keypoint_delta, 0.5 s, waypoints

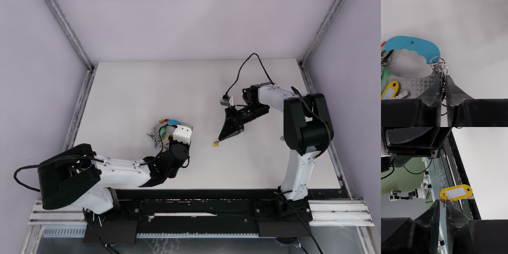R 97 715 363, -91 29 -30, 23 94 24, 3. L -44 756 370, 28 32 90, 95 6 -31, 2. Camera 853, -3 87 49, 100 3 0

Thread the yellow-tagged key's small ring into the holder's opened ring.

R500500500501504500499495498 L501514501477483513484485507
